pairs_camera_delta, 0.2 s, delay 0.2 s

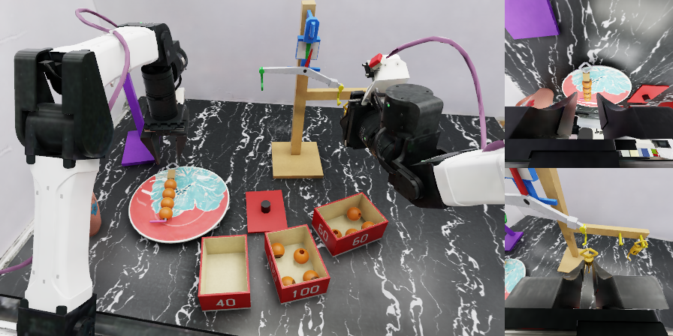R 191 -96 635, -14 -58 80, 99 -11 9, 16. L -186 -29 718, -3 73 69, 100 -3 7, 41. Camera 552, -2 -73 -68

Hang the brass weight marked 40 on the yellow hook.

R: position x=-7 y=-9 z=+2 rotation rx=+0.8 ry=-1.0 rz=-1.4 grip=-16 | L: position x=+0 y=+0 z=+0 grip=+1
